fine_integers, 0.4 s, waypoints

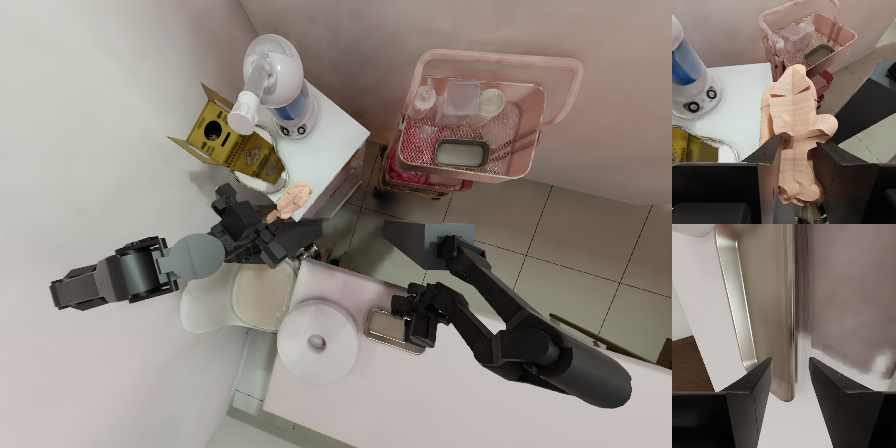R -261 -221 45, -66 7 -75, 72 -24 -66, 32. L 104 132 308, 47 -56 -68, -76 -65 1, 16. Camera 91 -37 709, -4 11 -99, 0 -99 -11
-26064,-22080,4525,-20298,-15477,7047,3215,10442,13180,30809,23641,-10821,10322,1637

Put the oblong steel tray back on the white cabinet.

-25698,-21262,4722,-20218,-15511,7108,3196,10422,12967,30567,23727,-10989,10207,0
